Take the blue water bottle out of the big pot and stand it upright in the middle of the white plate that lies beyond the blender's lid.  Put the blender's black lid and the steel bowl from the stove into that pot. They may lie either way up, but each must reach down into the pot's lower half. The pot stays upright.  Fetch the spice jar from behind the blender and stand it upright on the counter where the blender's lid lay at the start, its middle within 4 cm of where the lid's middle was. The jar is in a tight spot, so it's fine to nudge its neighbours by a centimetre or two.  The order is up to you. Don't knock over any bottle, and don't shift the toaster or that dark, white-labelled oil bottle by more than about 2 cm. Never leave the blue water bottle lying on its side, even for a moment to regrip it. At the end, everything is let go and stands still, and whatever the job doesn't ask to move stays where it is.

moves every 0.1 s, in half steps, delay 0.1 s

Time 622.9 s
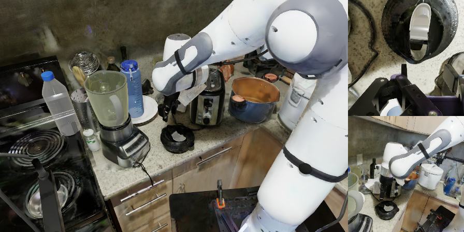C541 R498655424491600504441499419055e563529338

R526518486494508487500
R524516489494508487500
R520514491495508489500
R520516491495508489500
R520516491495508489500
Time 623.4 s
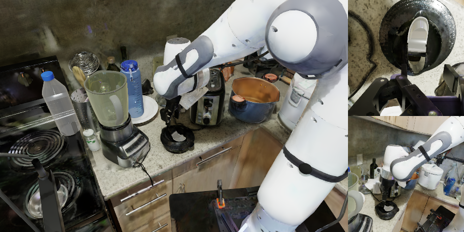C541 R501658421495600502440498420055e563529338

R517514494497506488500
R514510498498506490500
R512506501498506492500
R511504504498506492500
R511504504498506492500
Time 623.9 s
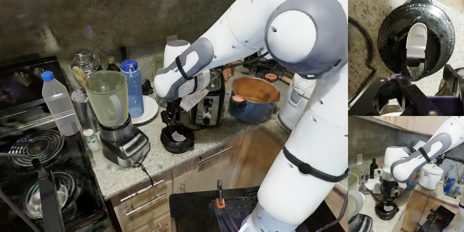C541 R502660419497600501440498420055e563529338

R511504504498506492500
R507502506499506494500
R503500507
R500500509
R499500507
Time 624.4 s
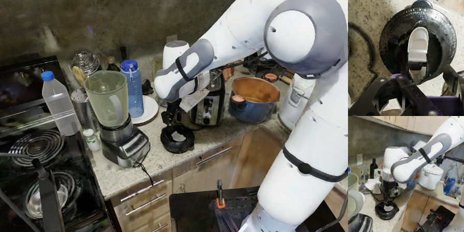C541 R504660419500600500438500422055e562529339

R498500505
hold
hold
hold
hold
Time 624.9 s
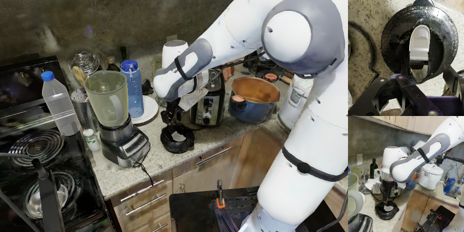C541 R503660420500600500438500422055e561530340

hold
R502528499
R501558502500502500500
R499586503500504500500
R496594506501506502500
R494592505502506504500
R494574505503504505500
